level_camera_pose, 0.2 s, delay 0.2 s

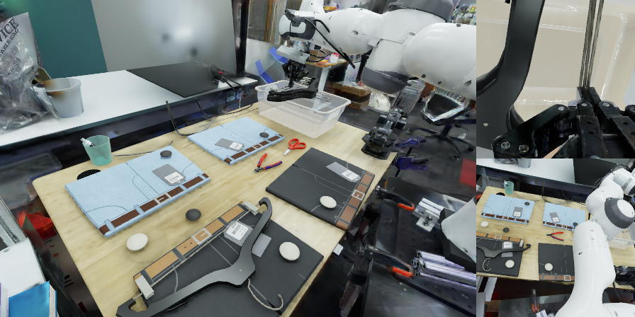R 277 304 1106, 0 98 18, -76 -12 63, 5. Camera 481, 4 56 83, 100 -7 0
R569576527500598518424488563005

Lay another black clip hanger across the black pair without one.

R569570526500598518424488563000
